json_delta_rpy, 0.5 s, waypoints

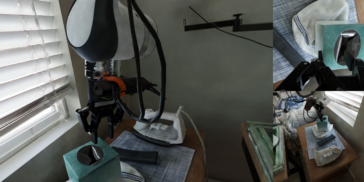R 492 7 187, 8 15 -99, 49 85 17, 46. Camera 258 335 461, 33 -88 -35, -94 -33 -7

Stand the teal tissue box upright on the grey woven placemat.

{"arm": {"position": {"x": 2.6, "y": 1.1, "z": -45.8}, "rotation": {"roll": 0.1, "pitch": 0.0, "yaw": 0.0}, "grip": 0.53}}
